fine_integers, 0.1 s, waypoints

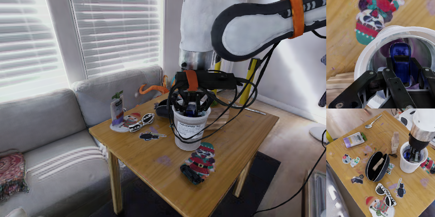R 529 152 101, 0 -1 -100, 83 56 -1, 32. Camera 331 598 418, 48 -71 -51, -82 -57 1
52913,15221,10089,14634,27742,-143,3206

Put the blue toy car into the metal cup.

52977,15262,10171,14647,27749,-140,4474
